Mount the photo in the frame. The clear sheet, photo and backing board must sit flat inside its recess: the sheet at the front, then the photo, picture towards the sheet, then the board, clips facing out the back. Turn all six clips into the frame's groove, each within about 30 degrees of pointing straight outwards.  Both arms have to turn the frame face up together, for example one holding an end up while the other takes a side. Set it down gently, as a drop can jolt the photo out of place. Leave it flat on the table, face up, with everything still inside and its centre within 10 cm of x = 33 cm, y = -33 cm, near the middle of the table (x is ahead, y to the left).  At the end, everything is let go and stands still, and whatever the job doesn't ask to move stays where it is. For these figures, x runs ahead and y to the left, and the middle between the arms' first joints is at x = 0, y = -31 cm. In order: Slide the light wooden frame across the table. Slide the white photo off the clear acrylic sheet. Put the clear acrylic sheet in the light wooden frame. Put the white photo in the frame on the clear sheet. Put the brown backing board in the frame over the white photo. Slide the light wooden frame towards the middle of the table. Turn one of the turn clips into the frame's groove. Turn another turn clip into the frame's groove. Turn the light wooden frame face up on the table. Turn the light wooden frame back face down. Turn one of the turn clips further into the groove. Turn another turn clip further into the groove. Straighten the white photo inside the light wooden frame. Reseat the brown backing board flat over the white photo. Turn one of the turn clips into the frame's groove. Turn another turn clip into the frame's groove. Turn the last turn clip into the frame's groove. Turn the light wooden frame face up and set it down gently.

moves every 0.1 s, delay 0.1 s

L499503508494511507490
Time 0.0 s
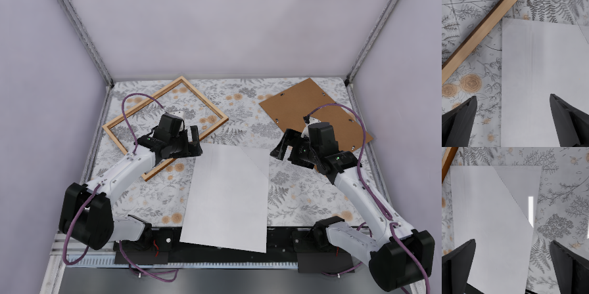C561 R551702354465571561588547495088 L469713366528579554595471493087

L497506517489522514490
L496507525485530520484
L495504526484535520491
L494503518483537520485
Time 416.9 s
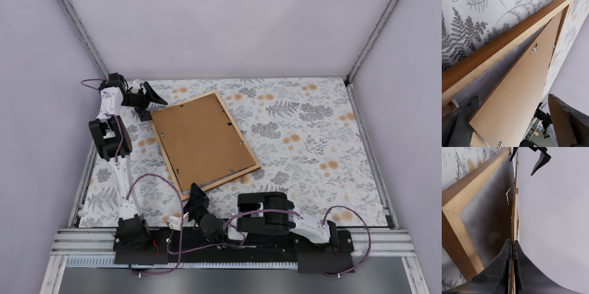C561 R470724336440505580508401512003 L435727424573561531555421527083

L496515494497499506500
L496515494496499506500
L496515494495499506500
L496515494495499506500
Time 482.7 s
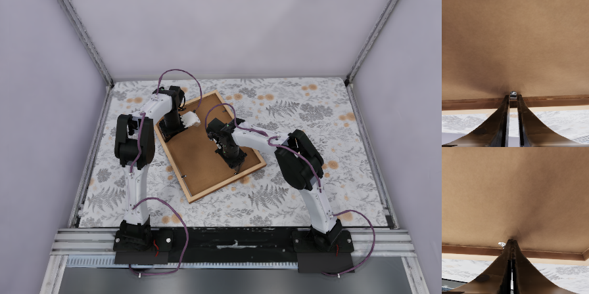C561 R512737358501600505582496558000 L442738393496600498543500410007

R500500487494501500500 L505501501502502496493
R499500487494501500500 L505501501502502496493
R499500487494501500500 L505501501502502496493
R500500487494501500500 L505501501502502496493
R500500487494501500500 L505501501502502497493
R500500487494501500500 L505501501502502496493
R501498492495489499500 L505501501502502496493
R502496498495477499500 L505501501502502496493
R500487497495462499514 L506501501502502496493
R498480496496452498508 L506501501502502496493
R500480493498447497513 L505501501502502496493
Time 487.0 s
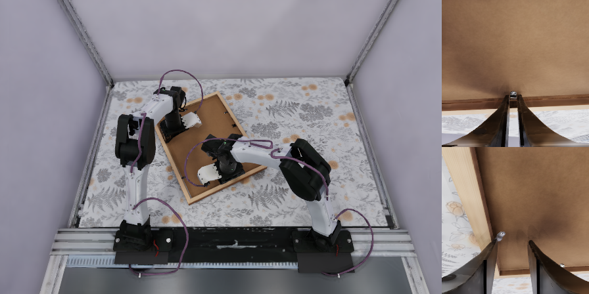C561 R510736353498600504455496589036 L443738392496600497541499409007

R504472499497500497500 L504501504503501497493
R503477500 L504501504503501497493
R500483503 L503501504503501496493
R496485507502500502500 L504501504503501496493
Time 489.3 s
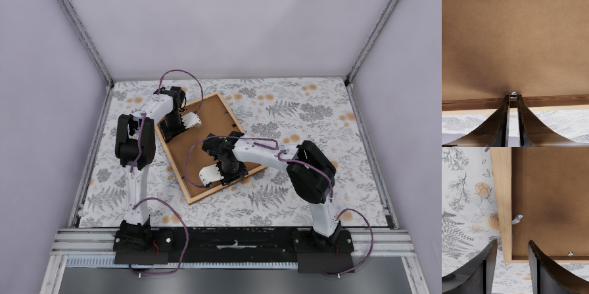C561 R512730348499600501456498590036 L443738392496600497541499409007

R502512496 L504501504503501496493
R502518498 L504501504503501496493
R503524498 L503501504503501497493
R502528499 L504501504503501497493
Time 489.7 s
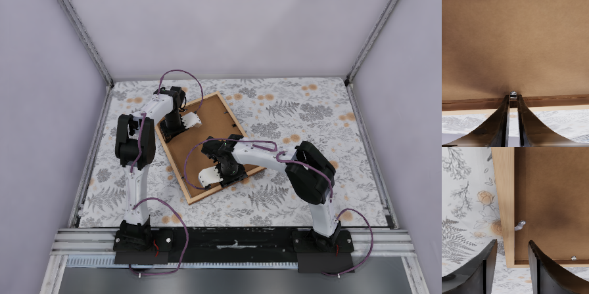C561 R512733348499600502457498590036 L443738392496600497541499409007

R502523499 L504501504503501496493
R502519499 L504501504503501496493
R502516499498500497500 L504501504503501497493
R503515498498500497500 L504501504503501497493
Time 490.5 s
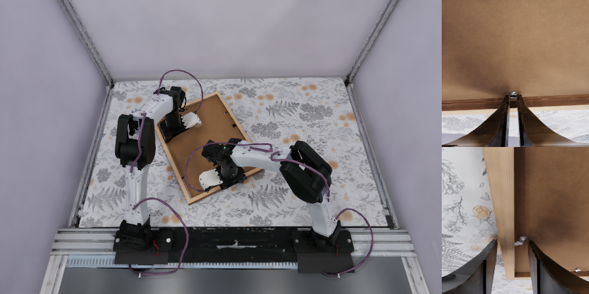C561 R512737348499600502457498590036 L443738392496600497541499409007

R503504498 L503501504503501496493
R503504498 L503501504503501496493
R503504498 L504501504503501497493
R503504499 L504501504503501497493
R503504499 L504501504503501496493
R503504499 L503501504503501496493
R503503499 L504501504503501496493
R503503500 L504501504503501497493
R503503499 L504501504503501497493
R503503499 L503501504503501496493
R503503500 L503501504503501496493
R503503500 L504501504503501496493
R503503499 L504501504503501497493
R503503499 L504501504503501496493
R503503499499500499490 L504501504503501496493
R503503498499500499490 L504501504503501496493
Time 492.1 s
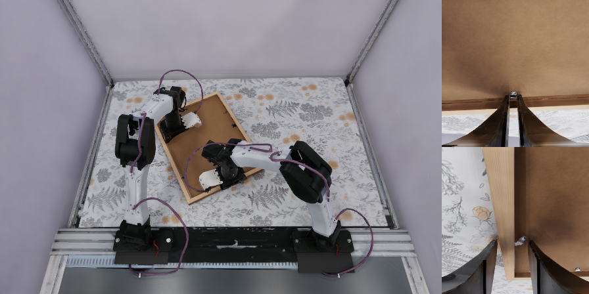C561 R512737348499600503457497590033 L443738392496600497541499409007

R504503496499500499480 L504501504503501496493
R504503495498500499484 L503501504503501496493
R504503494498499499471 L503501504503501497493
R504503494498499499473 L503501505503501497493
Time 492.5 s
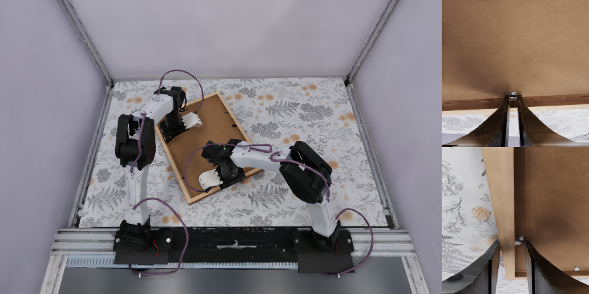C561 R512737348499600503458497591028 L443738392496600496541498409007

R504503494498499499473 L503501505503501496493
R504503494498499499473 L503501505503501496493
R504503494 L503501505503501496493
R504503494 L503501505503501497493
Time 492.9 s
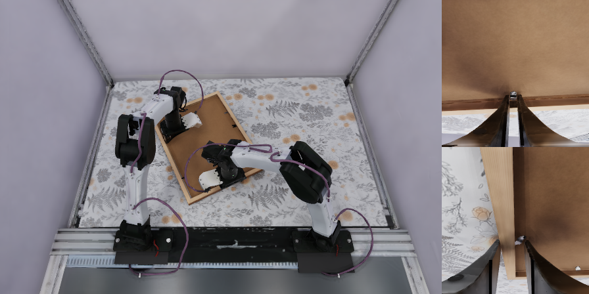C561 R512737348499600503458497591028 L443738392496600496541498409007

R504503494498498499490 L503501505503501497493
R503503494498498499490 L503501505503501497493
R503503494498498499490 L503501505503501496493
R504503494497498499490 L503501505503501497493
R504503494497498499490 L503501505503501497493
R503503494497498499490 L503501505503501497493
R503503494497498499490 L503501505503501497493
R503503494497498499490 L503501505503501497493
R503503495497498499490 L503501505503501497493
R503503494497498499490 L503501505503501496493
R503503494497498499490 L503501505503501497493
R503499497497498499514 L503501505503501497493
R503495500497498499509 L503501505503500497493
R505495500497498499509 L503501505503501497493
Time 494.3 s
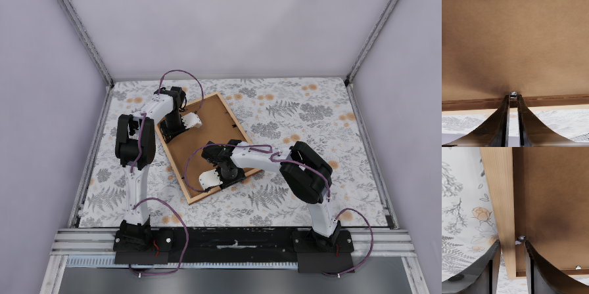C561 R513738347500600503459498591037 L443738392496600496541498409007

R505494503 L503501505503501497493
R504494502 L503501505503500497493
R503494501 L503501505503500497493
R503498501 L503501505503501497493
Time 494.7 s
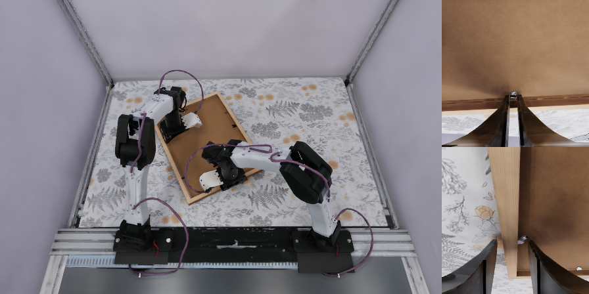C561 R513737347500600503457498590037 L443738392496600496541498409007

R503502501 L503501505503501496493
R502502501 L503501505503500497493
R502502501 L503501505503500497493
R502502500498500500488 L503501505503501497493
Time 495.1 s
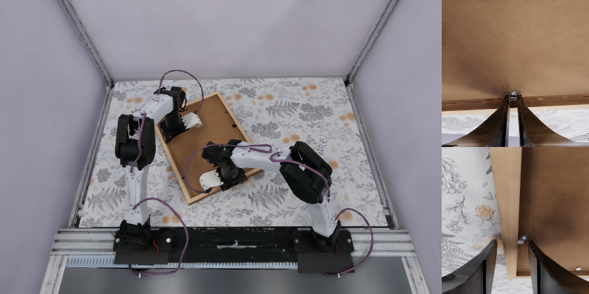C561 R513737347500600503457498590037 L443738392496600496541498409007

R503502500498500500488 L503501505503501496493
R503502498498500500479 L503501505503500497493
R503502495498500500485 L503501505503500497493
R503502494498500500474 L503501505503500497493
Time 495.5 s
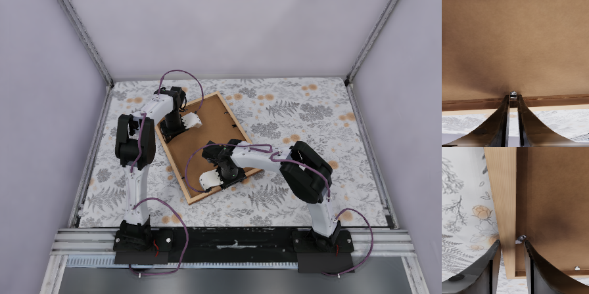C561 R513737348500600503457497590026 L443738392496600496541498409007

R503502493498499500475 L503501505503500497493
R503502494498499500475 L503501505503500497493
R503502495 L503501505503500497493
R503502495 L503501505503500497493
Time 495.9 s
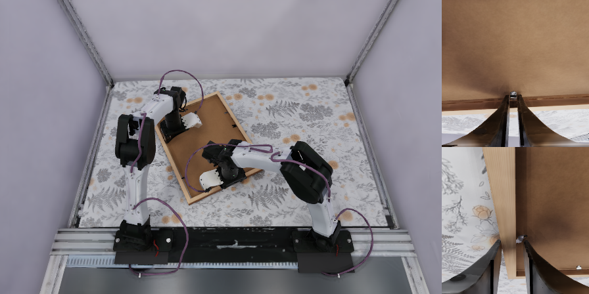C561 R513737348500600503458497591025 L443738392496600496541498409007

R504502495498498499490 L503501505503500496493
R503502495498498499490 L503501505503500497493
R503502495498498499490 L503501505503501497493
R503502495498498499490 L503501505503501497493
R503502496 L503501505503500496493
R503502496 L503501505503500496493
R503502495 L503501505503501497493
R503502495 L503501505503500497493
R504502495 L503501505503500497493
R503502496 L503501505503500497493
R503502496 L503501505503500496493
R503502495 L503501505503500497493
R496502488498501499490 L501501503503503497493
R488501481498504500490 L498501501503506497493
R481501474497507500490 L496501500503509497493
R474501467497509501490 L495501499503511497493
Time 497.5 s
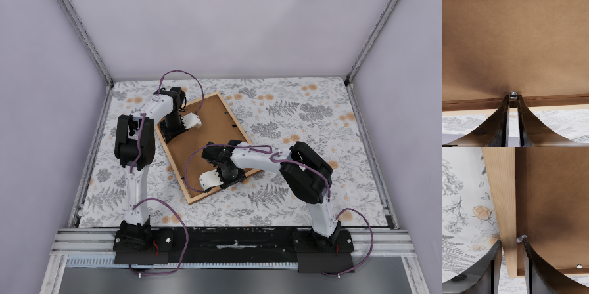C561 R512737346502600506460496592024 L443738391496600498537499407007

R469501462495511502490 L494501499502512497493
R466501460495512503490 L494501499502512497493
R465501460494513504490 L494501500501512497493
R463501460494513505490 L495501500502512497493
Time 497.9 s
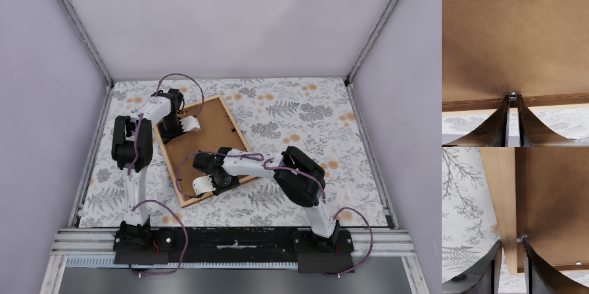C561 R506737340505600507467495594024 L441738390496600497529499404007

R462501460493514506490 L496501500502512497493
R461501459493514506490 L497501500502513497493
R460500459493515506490 L498501501502513497493
R460500458493515507490 L499501501502513496493
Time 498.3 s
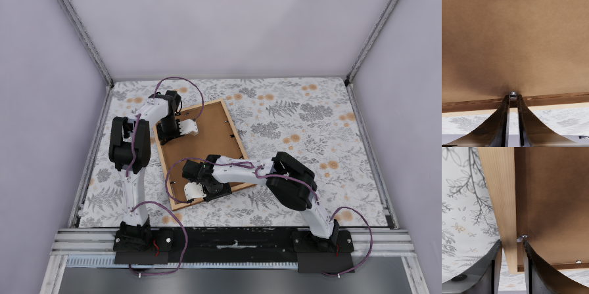C561 R500737334507599507475494597024 L439738389495600497519498402007

R459500458493516507490 L500501500502513496493
R458500458493516508490 L502501500502513496493
R466500465493513507490 L504501502503510496493
R467500467493513507490 L505501502502510495493
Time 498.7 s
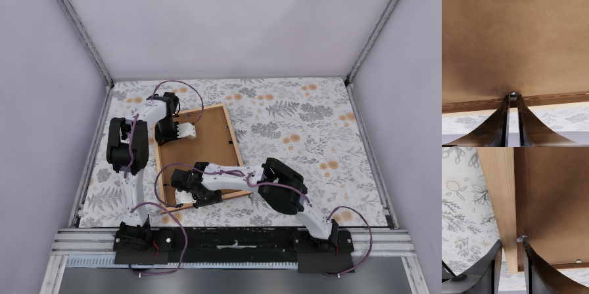C561 R492738327507599508484494599024 L436738388494600497510497400007

R468500468493512508490 L506501502502509495493
R467500468493513507490 L506501501502509495493
R471500471493511508490 L507501501502507494493
R472500472493510508490 L507501501502507494493
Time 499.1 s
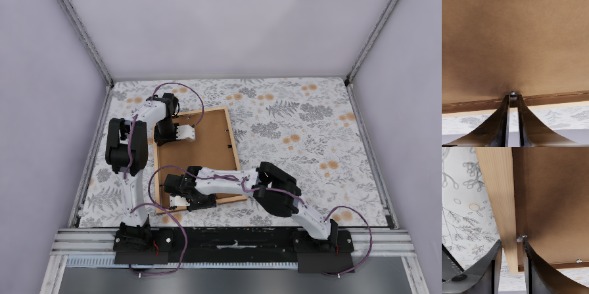C561 R488738324508599507491493599024 L436738387493600497503497400007

R473500474493509508490 L508501501502506494493
R472500473493509508490 L507501501502506494493
R472500473493509508490 L507501501502505494493
R472500473493509508490 L508501501502505494493
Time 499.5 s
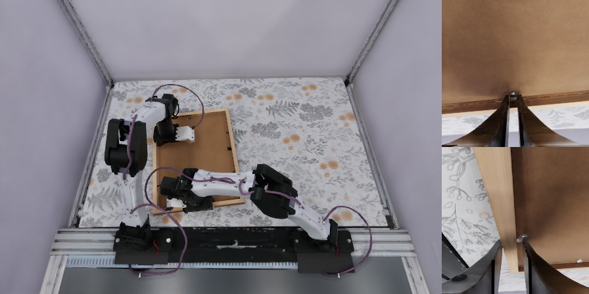C561 R486738322508599507494494600024 L436738387493600497500497400007

R472500474493509508490 L508501501502505494493
R473499474493509508490 L508501500502504494493
R476499476493508508490 L508501501502503494493
R478500478494507508490 L508501501501502494493
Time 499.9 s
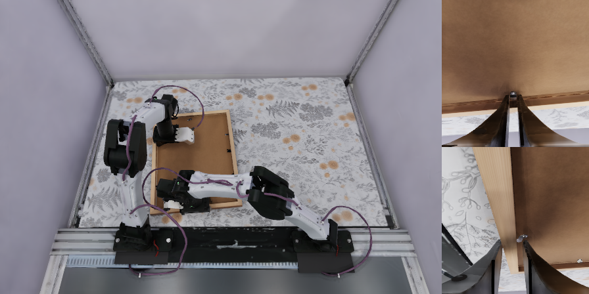C561 R484738321508599507497494600024 L435738387493600498496498400007

R479500479494506508490 L508501501501502494493
R479500480494506508490 L508501501501502494493
R479499480494506508490 L509501501501502494493
R479499480494506508490 L508501501501501494493
R481500481494505508490 L508501501501501494493
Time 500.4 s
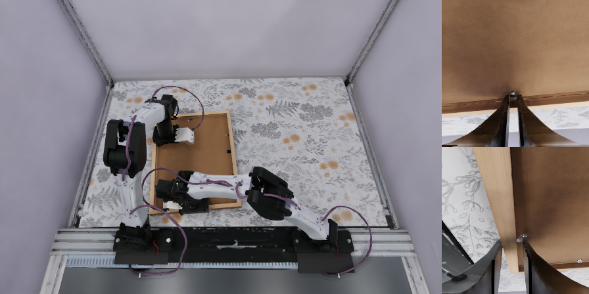C561 R483738320507600506498494600024 L436738387493600498495498400007

R483500482494505508490 L508501501501501495493
R484500483494504507490 L508501501501500495493
R485500484494503507490 L508501501501500495493
R485500485494503507490 L508501501501500495493
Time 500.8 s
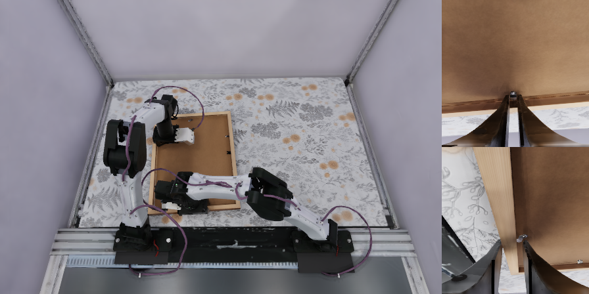C561 R483738319507600506500494600024 L436738387494600498495498400007

R486500485494503506490 L508501501501500495493
R487500486494503506490 L508501501501500495493
R488500487494502505490 L508501502501500495493
R492500490495501504490 L508501502501500495493
